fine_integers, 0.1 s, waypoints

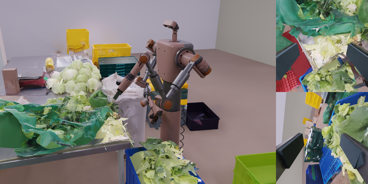R 266 318 1, 16 93 -32, 29 -36 -89, 60. L 577 367 288, 47 -33 -82, -58 -81 0, 78. Camera 942 1740 825, -32 -88 -34, -94 34 0
26559,31793,147,-19057,-1776,-3610,6034,57678,36670,28751,26999,-8656,8496,7752

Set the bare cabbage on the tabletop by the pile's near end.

26543,30222,1450,-19218,-1713,-3514,6046,57665,36682,28697,27018,-8646,8383,7752
